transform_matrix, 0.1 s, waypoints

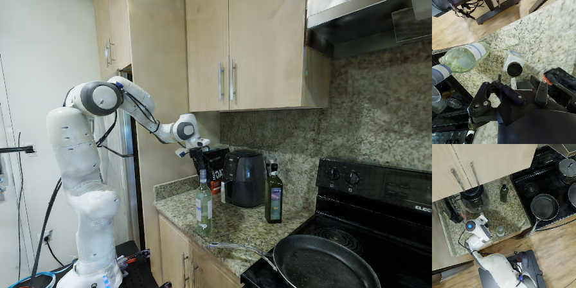R 515 110 224, 14 -10 -98, 33 94 -5, 80. Camera -39 -740 550, 61 78 -14, 79 -62 -2
matrix: -0.933 0.331 0.141 0.515 0.320 0.942 -0.100 0.110 -0.166 -0.048 -0.985 0.224; gripper: 0.080

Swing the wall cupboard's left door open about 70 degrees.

matrix: -0.959 -0.053 0.277 0.511 -0.119 0.966 -0.229 0.104 -0.256 -0.253 -0.933 0.308
